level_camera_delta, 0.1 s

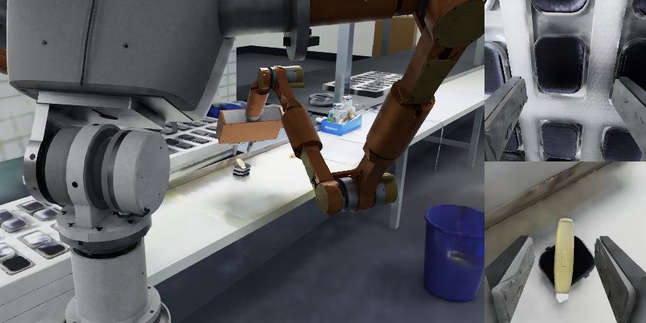R 0 421 1266, -17 79 59, 96 0 28, 32. L -164 359 1299, 6 100 7, -62 9 -78, 46. Camera 500, 0 34 94, 100 0 0

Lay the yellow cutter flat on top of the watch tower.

R505466482502500500499 L499502501499499500499
